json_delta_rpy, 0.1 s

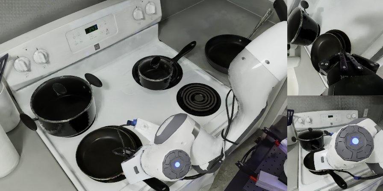R 463 451 47, 59 -16 -79, -73 -51 -45, 4. Camera 111 781 895, 45 -49 -75, -73 -68 0

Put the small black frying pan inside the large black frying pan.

{"arm": {"position": {"x": -0.9, "y": -1.8, "z": 5.4}, "grip": 0.00}}
